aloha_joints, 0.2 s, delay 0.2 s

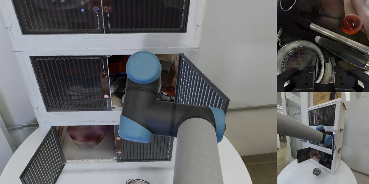R joints -200 -57 78 -142 -89 7, 807 -156 313, 49 -17 -86, -43 -90 -7, 20. Camera 167 -9 947, 73 -13 -67, -18 -98 -1
[-3.499, -0.993, 1.363, -2.481, -1.561, 0.115, 0.24]

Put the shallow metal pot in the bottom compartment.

[-3.499, -0.986, 1.355, -2.473, -1.554, 0.112, 0.00]
